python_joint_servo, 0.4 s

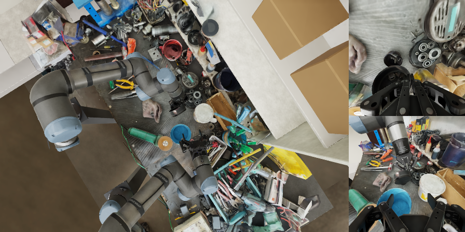R joints -82 -106 -115 -23 134 -52, 571 -174 185, 21 72 -66, 94 -33 -6, 87. L joints -97 -119 -96 -48 64 -91, 624 -21 91, 7 -44 -89, 98 -12 13, 6. Camera 537 -90 1261, 0 3 -100, 85 -53 -1
right.servo_j([-1.437, -1.854, -2.016, -0.410, 2.331, -0.906])
right.gripper.move(0.087)
left.servo_j([-1.691, -2.080, -1.675, -0.830, 1.121, -1.580])
left.gripper.move(0.006)

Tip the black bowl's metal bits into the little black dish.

right.gripper.move(0.088)
left.servo_j([-1.639, -2.086, -1.723, -0.792, 0.985, -1.538])
left.gripper.move(0.000)
